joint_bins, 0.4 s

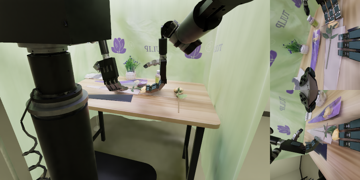R joints 158 -87 -59 -23 -39 84 86, 596 -117 126, -5 99 -10, 55 11 83, 114, tips -112 -42 144, -160 -172 130, -135 -194 128, -109 -214 122. L joints 30 93 79 32 -2 -101 -14, 535 102 101, 96 0 -27, -16 -82 -55, 114, tips -111 41 144, -159 172 130, -134 194 129, -109 215 122. Camera -374 -331 408, 88 27 -38, 29 -96 0

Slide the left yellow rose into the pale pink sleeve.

131 130 128 135 128 125 127 254 128 128 128 128 128 128 128 128 128 128 128 128 128 128 128 128 128 128 128 255 128 128 128 128 128 128 128 128 128 128 128 128
